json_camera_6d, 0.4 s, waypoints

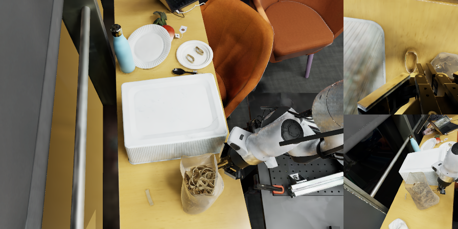R 177 189 972, -40 43 81, 24 90 -36, 11. Camera 1009, 0 -45 -89
{"arm": {"position": [0.177, 0.189, 0.972], "rotation": [0.885, -0.051, 0.462, 0.238, 0.903, -0.357], "gripper": 0.011}}

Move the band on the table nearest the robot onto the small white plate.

{"arm": {"position": [0.158, 0.202, 1.002], "rotation": [0.888, -0.095, 0.450, 0.265, 0.905, -0.332], "gripper": 0.011}}
